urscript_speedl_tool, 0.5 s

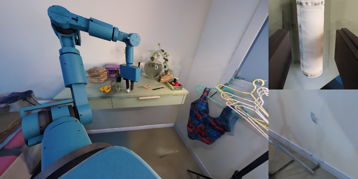R 562 668 -110, 69 39 61, 67 -3 -74, 72. L -29 296 576, -1 100 -1, 78 0 -62, 31. Base. Head 47 29. Camera 327, 0 47 88, 100 -1 0

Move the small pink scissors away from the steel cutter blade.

speedl(in_tool([0.000, 0.000, 0.000, 0.00, 0.00, 0.00]), a=5) # right
rq_move(0) # right
speedl(in_tool([0.001, -0.001, -0.031, 0.00, 0.00, 0.00]), a=5) # left
rq_move(60) # left
set_base([0.000, 0.000, 0.000])
set_head([0.00, 0.00])
